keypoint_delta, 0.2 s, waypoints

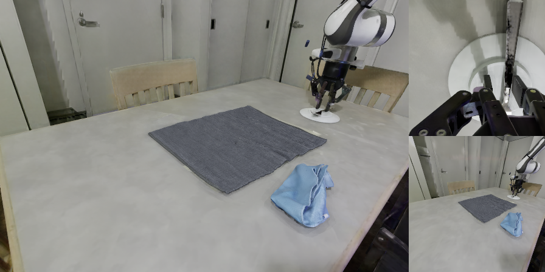R 457 295 807, -4 100 -3, 66 0 -75, 30. Camera 325, 2 48 88, 100 -5 0

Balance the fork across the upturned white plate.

R501499498503501495497500502
